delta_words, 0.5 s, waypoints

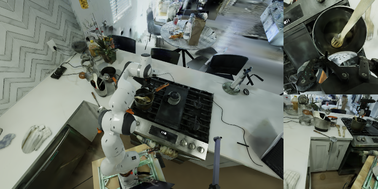R 49 881 671, 6 99 -13, -68 13 72, 69. Camera 1097, 0 82 57, 100 0 0

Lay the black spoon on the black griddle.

R up 70 near 18 tipaway 19 ccw 1 tipright 16 close 41
